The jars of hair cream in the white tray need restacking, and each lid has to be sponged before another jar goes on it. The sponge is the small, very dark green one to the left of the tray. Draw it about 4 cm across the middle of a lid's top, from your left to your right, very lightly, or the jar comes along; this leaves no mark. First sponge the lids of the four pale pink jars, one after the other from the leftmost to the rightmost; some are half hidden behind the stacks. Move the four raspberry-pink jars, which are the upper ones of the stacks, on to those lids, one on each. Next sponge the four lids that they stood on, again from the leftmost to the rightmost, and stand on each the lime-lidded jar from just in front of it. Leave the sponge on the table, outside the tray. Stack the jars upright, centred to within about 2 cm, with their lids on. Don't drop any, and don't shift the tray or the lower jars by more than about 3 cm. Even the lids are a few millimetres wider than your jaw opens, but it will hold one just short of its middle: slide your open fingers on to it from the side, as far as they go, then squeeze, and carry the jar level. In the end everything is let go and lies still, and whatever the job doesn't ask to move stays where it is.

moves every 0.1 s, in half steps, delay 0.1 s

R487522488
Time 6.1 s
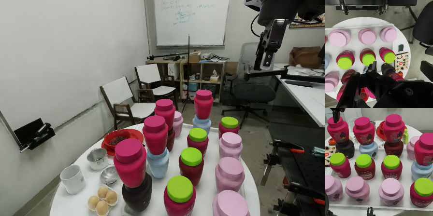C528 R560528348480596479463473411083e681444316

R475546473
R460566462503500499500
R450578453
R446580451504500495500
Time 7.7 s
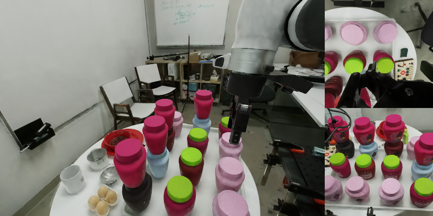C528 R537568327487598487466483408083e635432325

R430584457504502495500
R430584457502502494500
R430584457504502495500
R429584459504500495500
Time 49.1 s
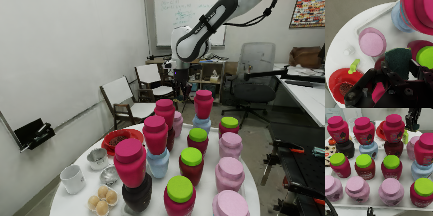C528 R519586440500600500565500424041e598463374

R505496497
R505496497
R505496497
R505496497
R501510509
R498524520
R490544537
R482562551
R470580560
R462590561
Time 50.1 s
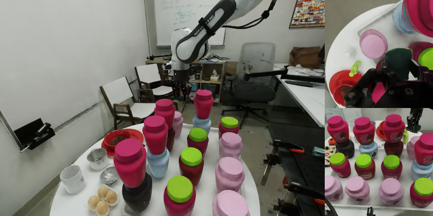C528 R518590444500600500565500424041e597467376

R450594551
R443594541
R451572528
R450564520501494498490
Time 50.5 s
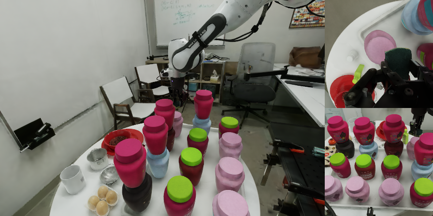C528 R514601448499600499564500423041e592477381

R454556513501494498490
R455552511
R465546512
R471544512
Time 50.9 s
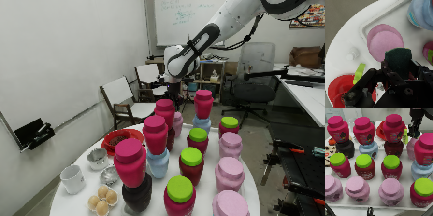C528 R508607448499600498565499424041e589485382

R477542512
R482540511
R484538512
R484538510
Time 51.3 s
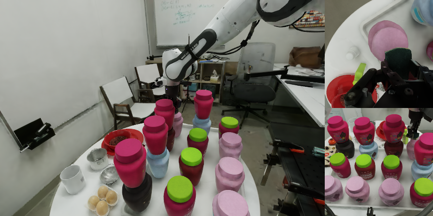C528 R507610448499600498565499424041e588488383

R484534510
R486532510
R488532511
R491528510
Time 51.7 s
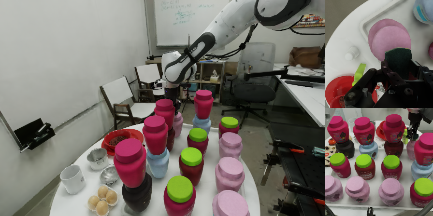C528 R506613448499600498565499424041e587490383

R491524510
R491520510
R491518510
R491516510
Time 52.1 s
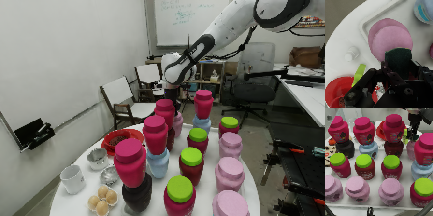C528 R506614448499600498565499424041e586492383

R491516508
R492516506
R494512505
R497508503
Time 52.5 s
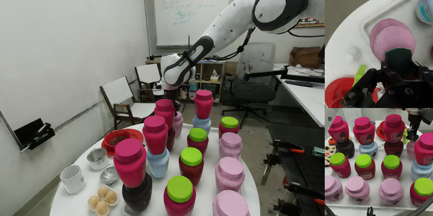C528 R505616449501600499566499425041e585493383

R499502504
hold
hold
hold
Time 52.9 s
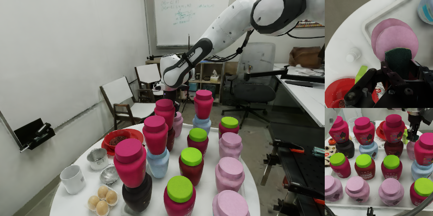C528 R505616450500600500566500425041e585494383

R501498496
R501498496
R501498496
R501498496
R501498496
R501498496
R501500496500500500514
R501502496500500500511
R501502496500500500511
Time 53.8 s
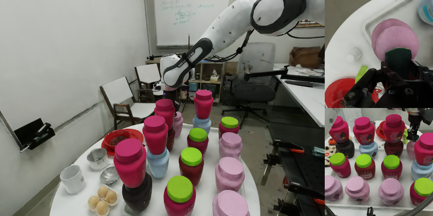C528 R505616450500600500566500425047e585494383

R501502496
R501502496500500500490
R501502496500500500490
R501502496500500500494
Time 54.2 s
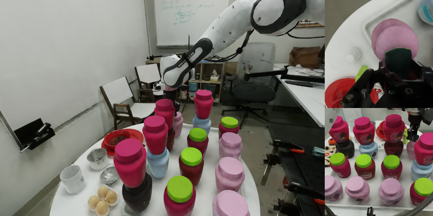C528 R505616450501600500566500425042e585494383

hold
R504500501
R508500507500502500500
R511500512
R514498517499504502500
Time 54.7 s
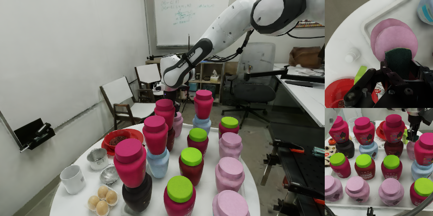C528 R506617450501600500566499425043e585494383

R517498518
R517498520499504502500
R517498520
R517498518500504500500
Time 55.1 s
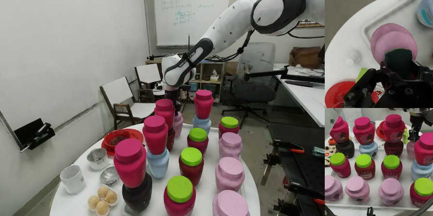C528 R508617452501600499564499424043e586494383

R515500518
R515500518502504501500
R515498518
R515498518
